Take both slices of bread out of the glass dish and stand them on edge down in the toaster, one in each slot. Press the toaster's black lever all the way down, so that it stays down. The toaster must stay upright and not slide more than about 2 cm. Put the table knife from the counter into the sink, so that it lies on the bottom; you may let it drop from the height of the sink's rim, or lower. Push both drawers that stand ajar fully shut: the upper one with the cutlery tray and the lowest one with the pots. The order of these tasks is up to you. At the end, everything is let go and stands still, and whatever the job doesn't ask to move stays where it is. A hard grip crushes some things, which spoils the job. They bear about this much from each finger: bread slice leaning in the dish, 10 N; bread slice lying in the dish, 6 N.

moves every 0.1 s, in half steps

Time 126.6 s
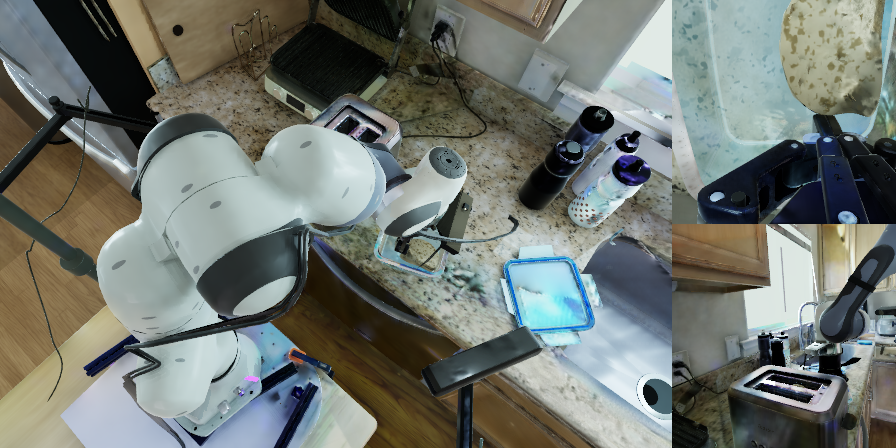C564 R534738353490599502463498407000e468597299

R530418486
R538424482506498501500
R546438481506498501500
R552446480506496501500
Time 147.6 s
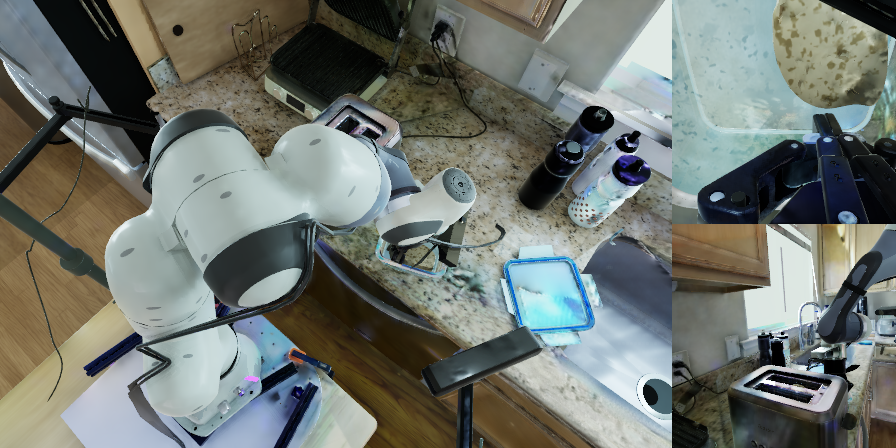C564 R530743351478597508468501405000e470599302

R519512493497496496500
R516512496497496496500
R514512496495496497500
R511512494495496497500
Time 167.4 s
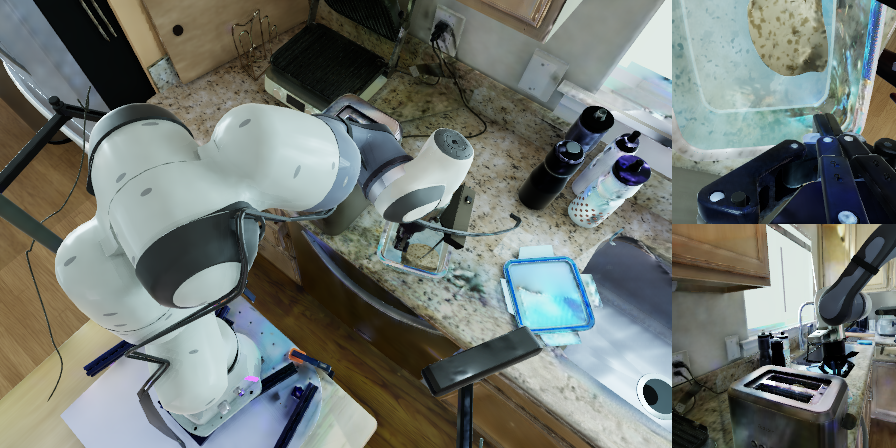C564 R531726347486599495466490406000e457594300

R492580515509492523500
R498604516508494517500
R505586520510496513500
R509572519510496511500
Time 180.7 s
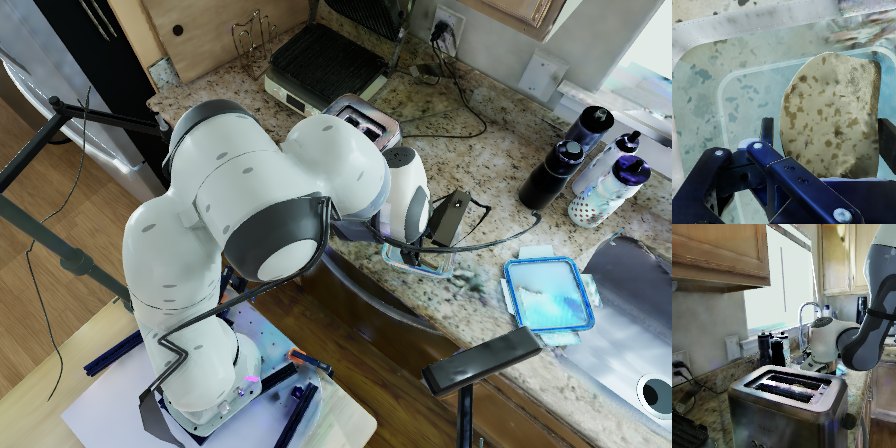C564 R551747351530594485453501412072e472602310

R500490500
R500490498
R500490498
R499492496
R497494496
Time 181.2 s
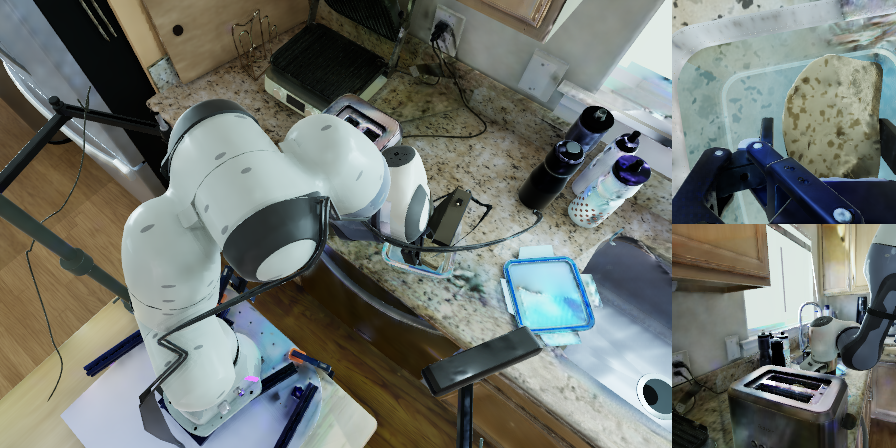C564 R551746351531594485453501412072e472602309

R497496496
R495498497
R493494495
R493490495
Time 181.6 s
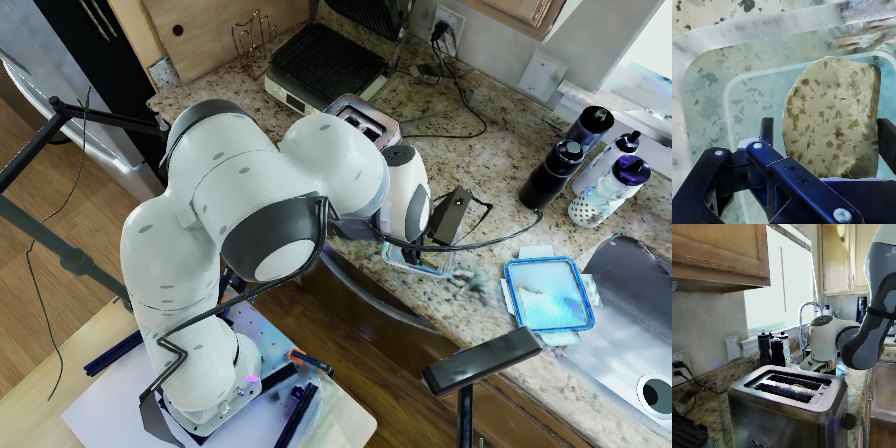C564 R551745351531594485453502412072e472601309

R493486495
R493486497
R492486497
R490490497
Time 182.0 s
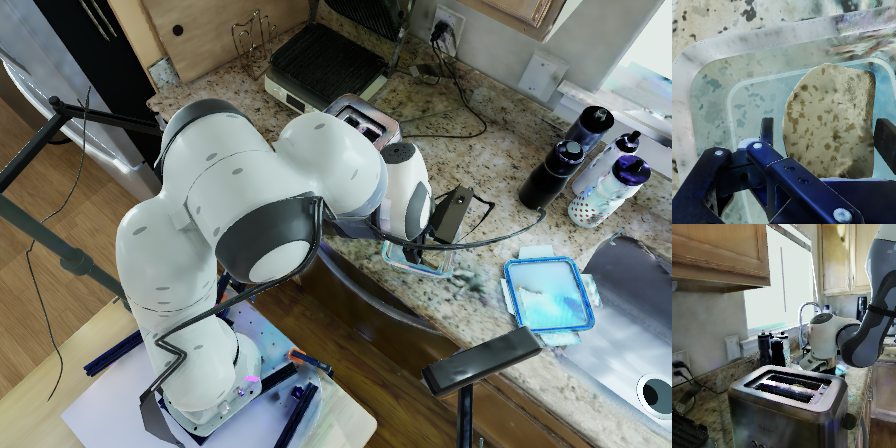C564 R552743351532593485453502412072e471601309

R488494498
R488498498
R488500500
R488502500
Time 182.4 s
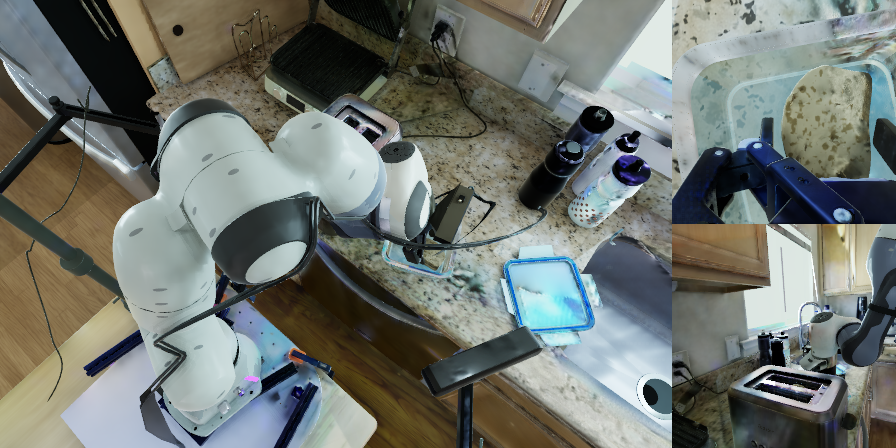C564 R552742351533593484453502412072e470600308

R488502500
R490502499
R492500501
hold
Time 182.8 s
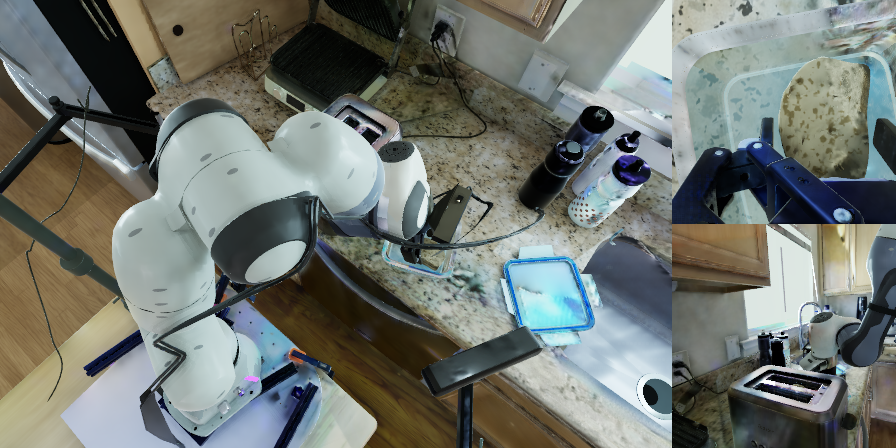C564 R550743351531594484452501412072e470600308

hold
hold
hold
hold
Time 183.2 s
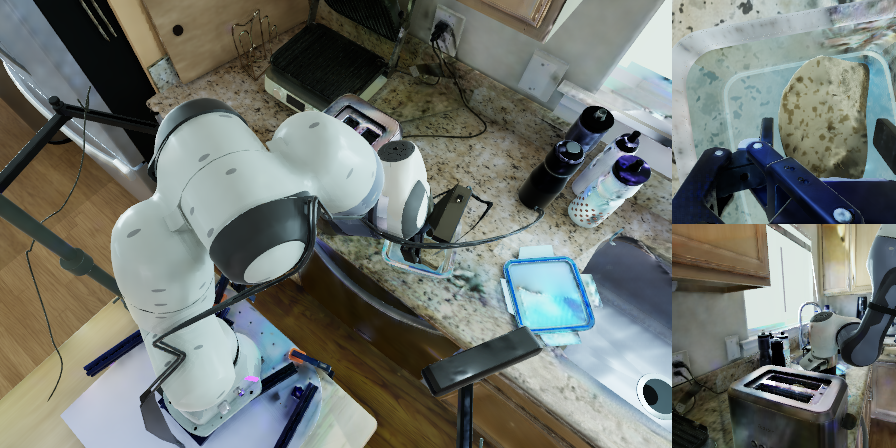C564 R550742351531594484453501412072e469600308

hold
hold
hold
hold
hold
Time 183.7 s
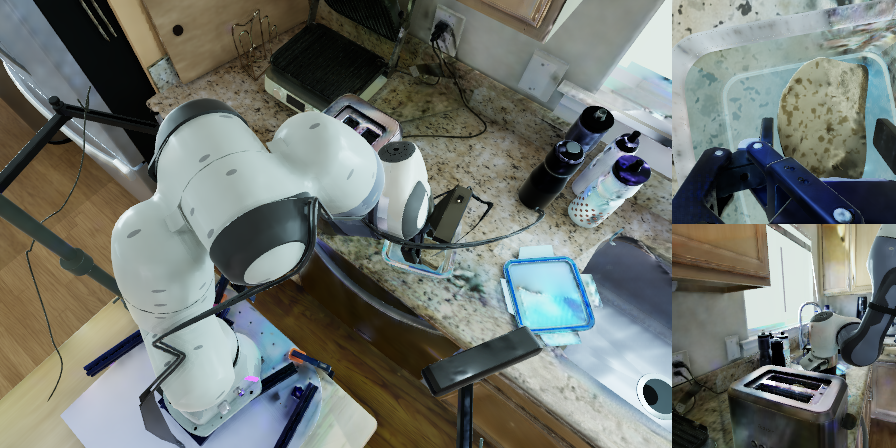C564 R550742351531594484453501412072e470600308

R502498500502506500515
R502494498500512500515
R503494495500524500514
R505492493500536500500
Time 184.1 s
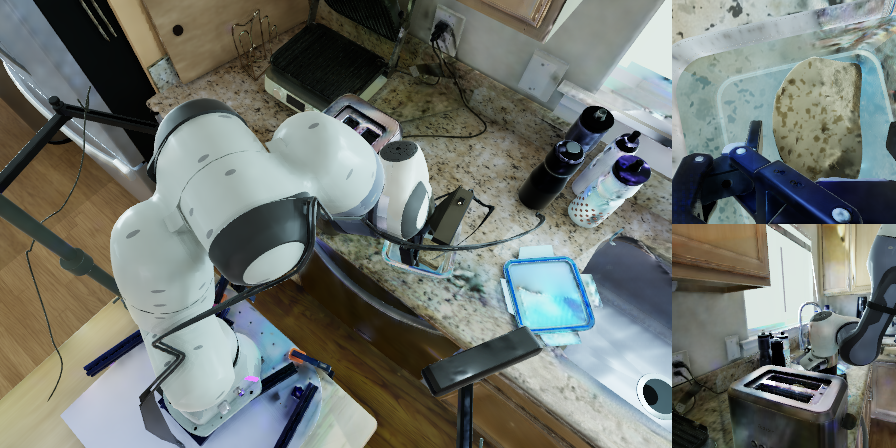C564 R550742349529594483448500415087e469600308

R507494495500546498500
R512494498500552498500
R514498500499554496500
R515500504499554496500
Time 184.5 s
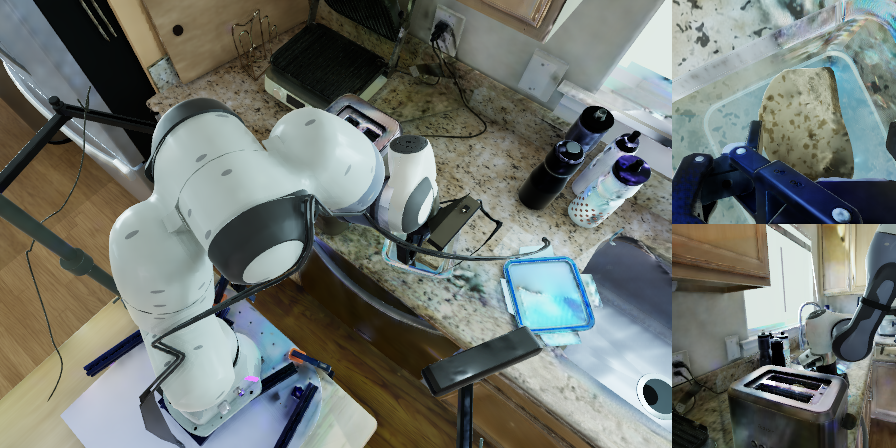C564 R550741347523594477430500429087e469600308

R515504506499546496500
R516508510499540496500
R514512512499528496500
R514514514498518498500
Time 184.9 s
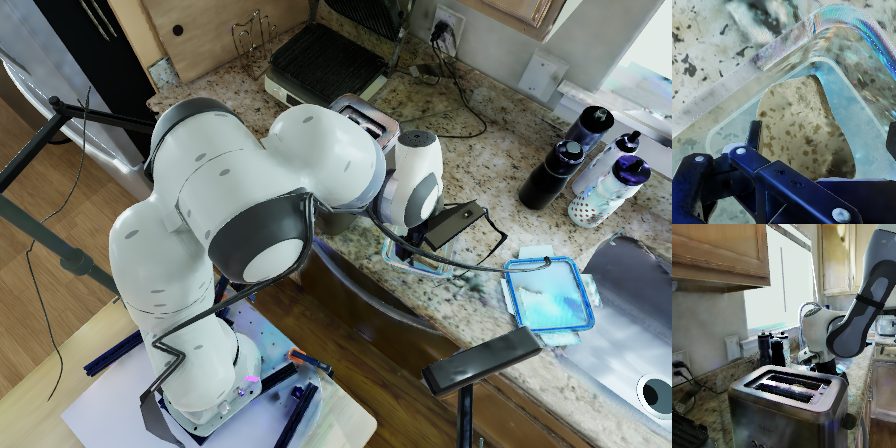C564 R550739346520594473419500441087e469600308

R514516516498512498500
R514518516498508498500
R515518518500508498500
R515518518500506498500
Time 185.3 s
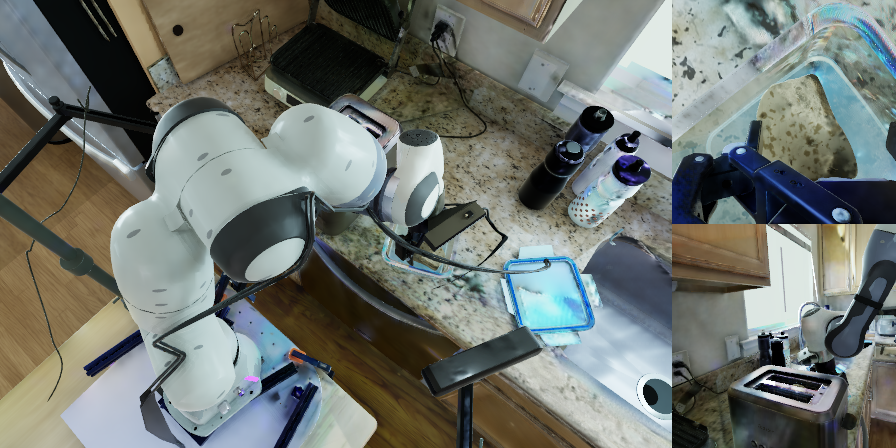C564 R550740346519594473418500443087e469600309

R514516516498506498500
R512512510
R510506503
R508500497
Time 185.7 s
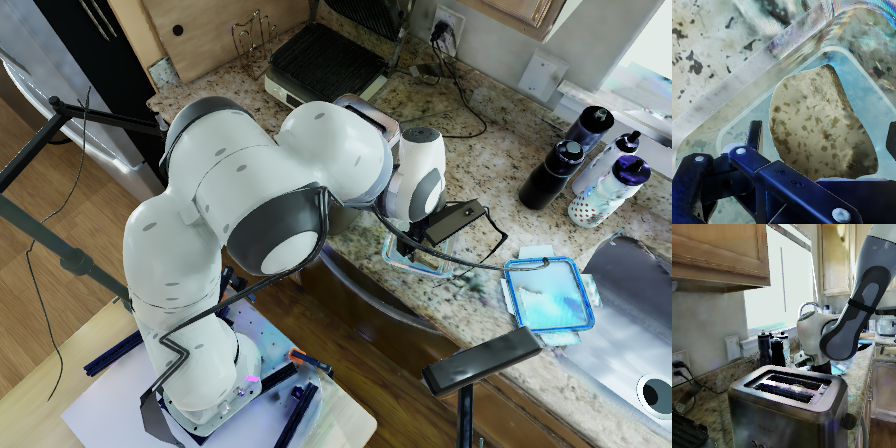C564 R551742349518594472416500445087e472602311

R503496493
R499492494
R497492496
R495494497
R495494497
R497494496
R497494496
R497494496
R497494496
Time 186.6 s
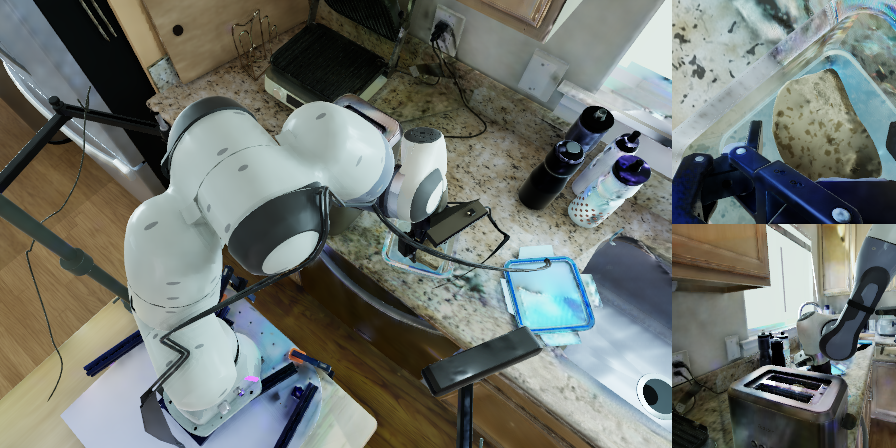C564 R552742348519594471416500446087e472602311

R495494497
R495496495
R495498495
R495500497
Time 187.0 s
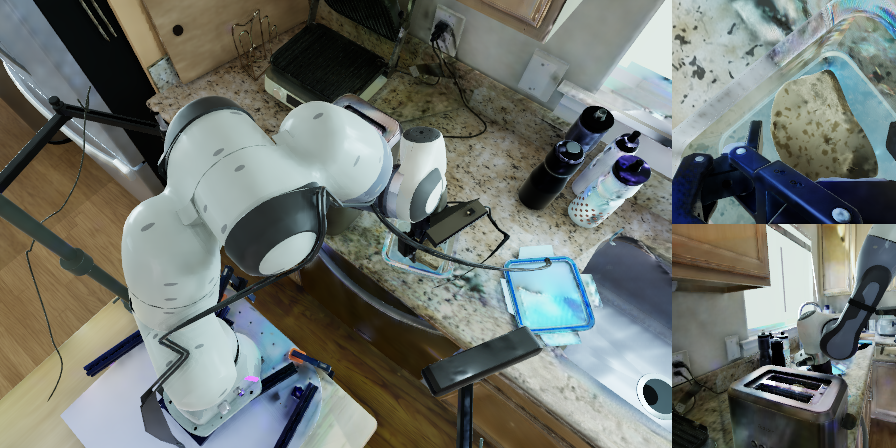C564 R552741348519594471416500445087e472602311

hold
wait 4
R502506502
R502510502
R502516502
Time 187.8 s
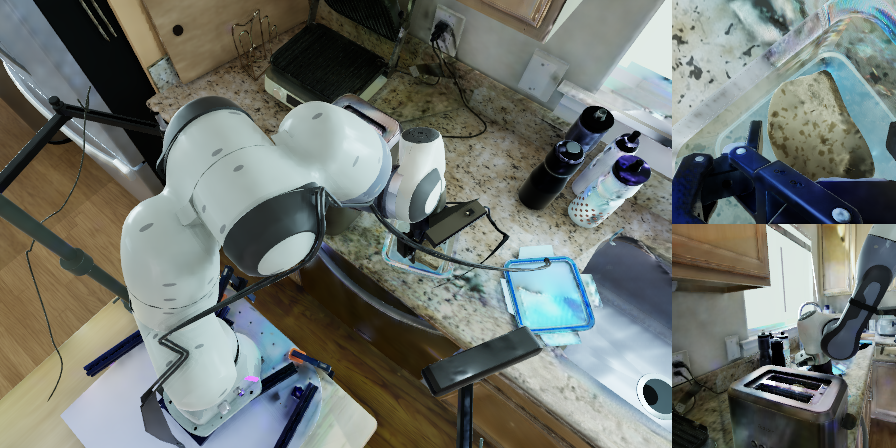C564 R551741348519594471417500445087e471602311

R502520502
R502524502
R505526503
R505528505
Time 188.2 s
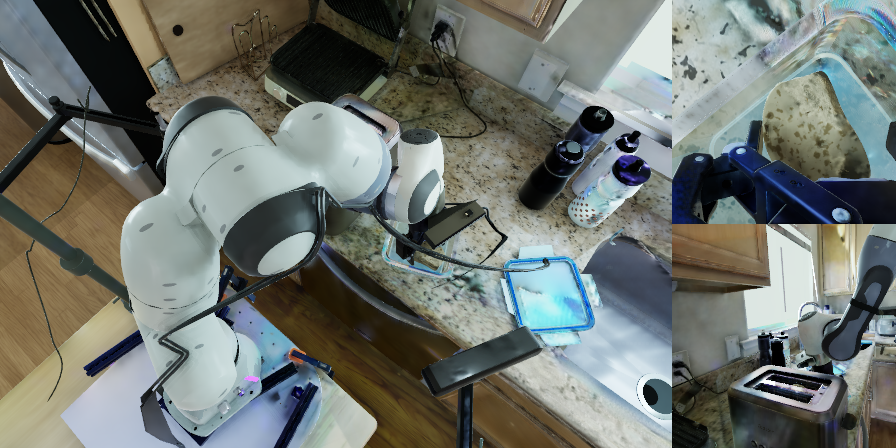C564 R551742347519594470417499444087e471602311

R507530507
R507532509
R507532509
R507530509
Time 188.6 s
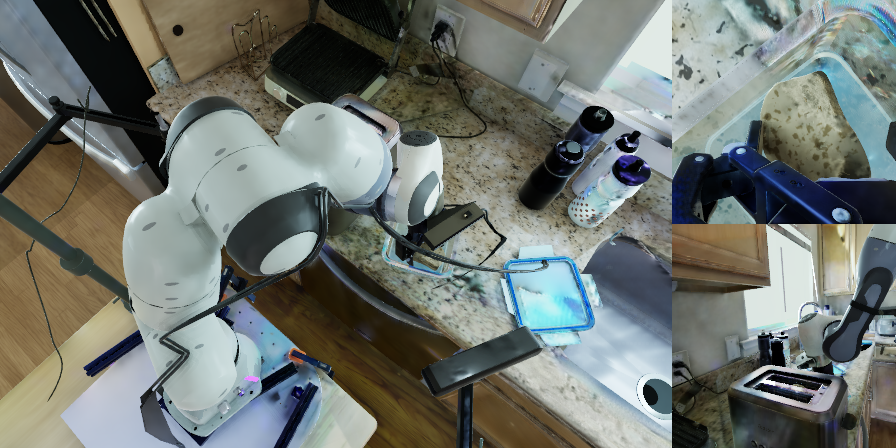C564 R550743347519594470417499444087e472602311

R510528511
R510526511
R510524511
R510524511
R510524511
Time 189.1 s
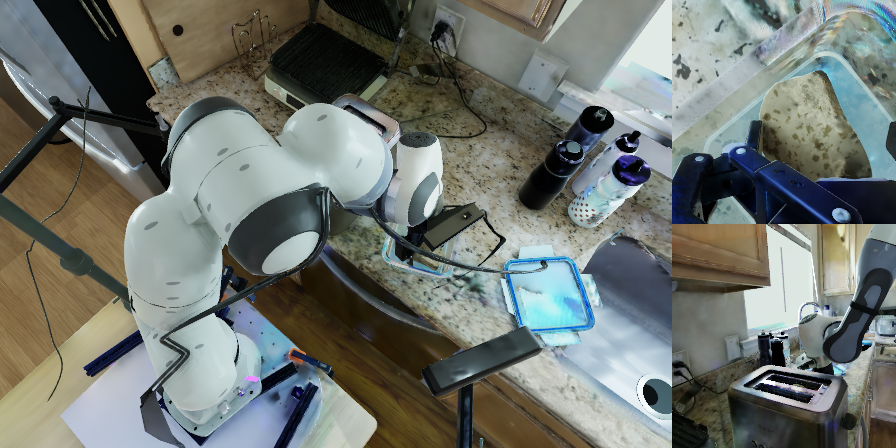C564 R550744347519594470417499444087e472602311

R510524511
R507522509
R507516507
R507512507
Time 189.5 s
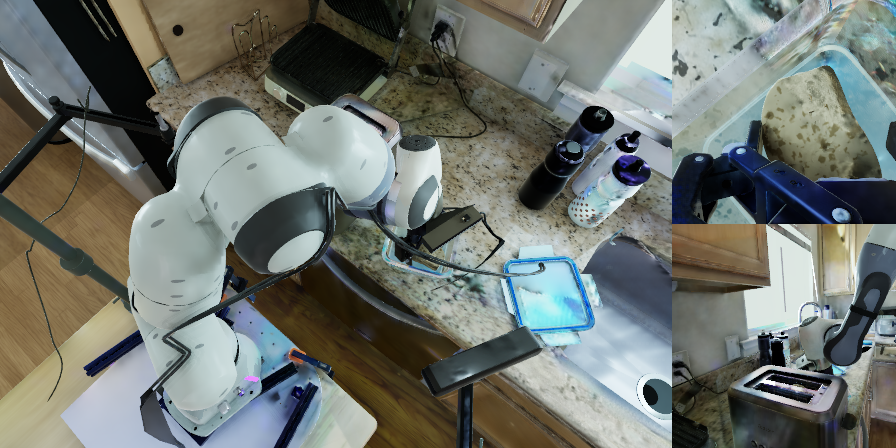C564 R550747347519594472416500445087e474604312

R509504505
R508496503
R504492501
R500490500
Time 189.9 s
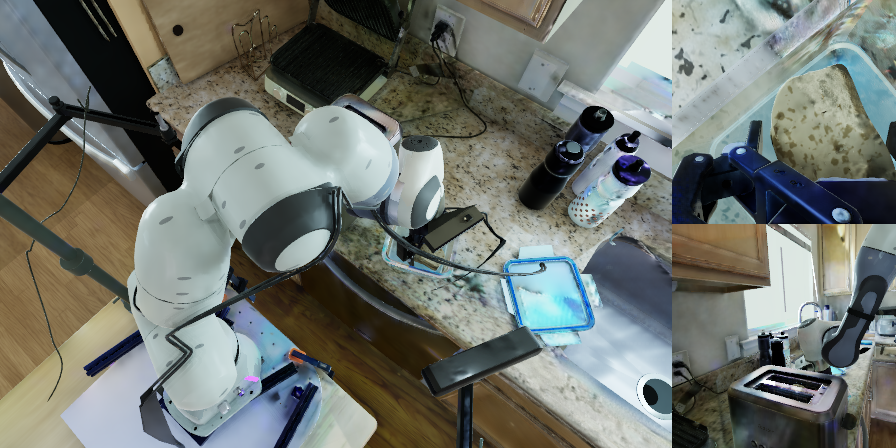C564 R552748348519594472416500445087e475605313

R498492498
R495492497
R495494497
R495494495
R495494495
R495494495
R493492497500494500500
R492490499500490500500
